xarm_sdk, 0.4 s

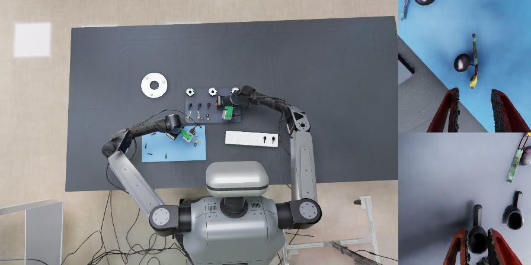R 509 -4 29, 2 48 -88, 1 88 48, 13. L 379 214 37, 0 0 -100, -79 61 0, 24. Camera 170 116 1482, 13 -1 -99, -4 -100 0
right.set_servo_cartesian([508.7, -4.4, 28.7, 151.2, 0.5, 178.9])
right.set_gripper_position(136)
left.set_servo_cartesian([378.7, 214.3, 36.9, -179.8, 0.1, -127.8])
left.set_gripper_position(242)

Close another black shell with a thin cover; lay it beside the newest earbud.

right.set_servo_cartesian([507.4, -2.1, 27.2, 150.9, 0.3, 179.0])
right.set_gripper_position(0)
left.set_servo_cartesian([376.5, 211.6, 35.1, -179.8, -0.4, -128.2])
left.set_gripper_position(249)
